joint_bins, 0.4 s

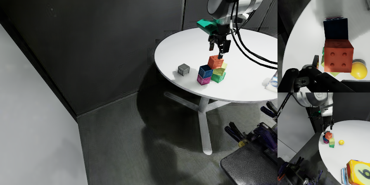R joints 15 31 -22 -114 17 140 92, 594 -72 179, -3 0 -100, 95 -31 -3, 88. Camera 134 551 614, 67 -23 -70, -43 -90 -11

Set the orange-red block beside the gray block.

126 128 129 124 131 132 123 255
